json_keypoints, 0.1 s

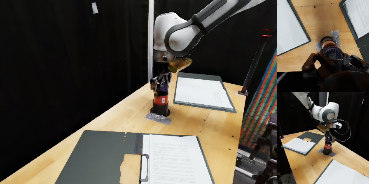R 670 111 110, -1 0 -100, 4 100 0, 72. Camera 358 661 474, 55 -67 -50, -77 -63 -1
{"arm": {"points": [671.1, 110.5, 230.5, 668.5, 64.9, 110.4, 672.5, 156.5, 110.6]}}

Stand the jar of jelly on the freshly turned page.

{"arm": {"points": [667.0, 111.7, 282.4, 665.8, 86.7, 162.3, 667.8, 137.7, 162.5]}}
